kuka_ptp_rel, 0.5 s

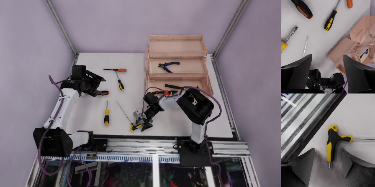R joints 48 107 49 -16 -59 -69, 120 19 21, -53 69 -49, 80 60 -3, 56. L joints -1 66 58 -44 8 -68, 299 246 199, 61 -14 -78, 68 -40 61, 70. Camera -205 -8 944, 52 2 -85, 3 -100 -1

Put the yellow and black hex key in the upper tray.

R: PTP_REL {A1 -0.03, A2 -0.09, A3 -0.16, A4 0.36, A5 -0.28, A6 0.50}
R: GRIP(15.8)
L: GRIP(70.4)
